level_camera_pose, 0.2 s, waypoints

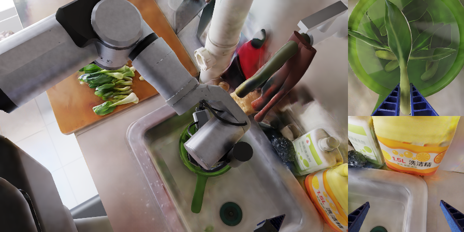R 273 602 -59, 63 59 50, 63 -1 -78, 103. L 105 743 139, 7 99 7, 97 -8 22, 15. Camera 854, 0 94 34, 100 0 0
R568651235563559550563499422103 L526686285507599507597492522015

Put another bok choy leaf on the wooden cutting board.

L520682284507600499599493508011
